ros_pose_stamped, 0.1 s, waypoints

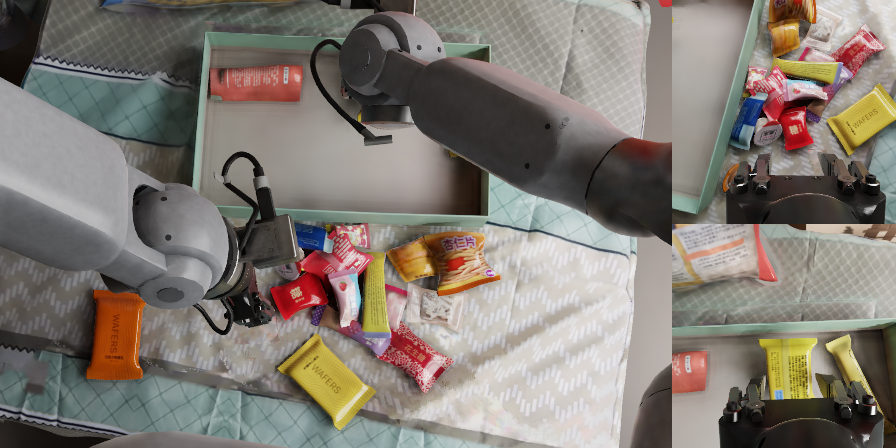R 556 -27 40, 27 3 -96, 10 -100 0, 56. L 286 74 85, 6 -20 -98, -94 -33 0, 51. Camera 120 -30 1170, 22 3 -97, 14 -99 0
right_pose: {position: {x: 0.5563, y: -0.0268, z: 0.0405}, orientation: {x: -0.989, y: -0.048, z: -0.137, w: 0.006}}
right_gripper: {position: 0.0559}
left_pose: {position: {x: 0.2857, y: 0.0740, z: 0.0850}, orientation: {x: 0.810, y: -0.577, z: 0.084, w: 0.061}}
left_gripper: {position: 0.0512}

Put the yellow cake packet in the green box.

right_pose: {position: {x: 0.5586, y: -0.0270, z: 0.0313}, orientation: {x: -0.989, y: -0.055, z: -0.139, w: 0.005}}
right_gripper: {position: 0.0535}
left_pose: {position: {x: 0.2842, y: 0.0696, z: 0.0766}, orientation: {x: 0.806, y: -0.583, z: 0.084, w: 0.056}}
left_gripper: {position: 0.0502}
